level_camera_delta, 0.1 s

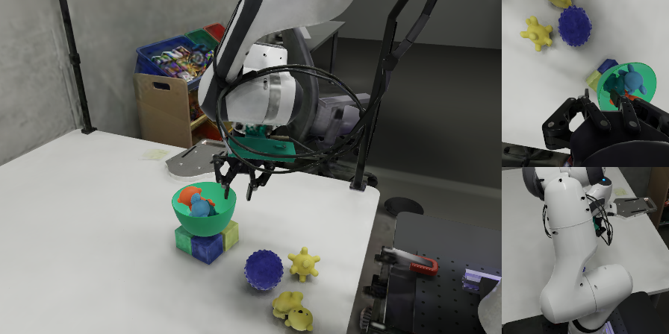R -31 494 748, -18 98 -2, -97 -18 -15, 49. Camera 644, 0 49 87, 100 0 0

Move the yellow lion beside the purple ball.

R531486449500499495529
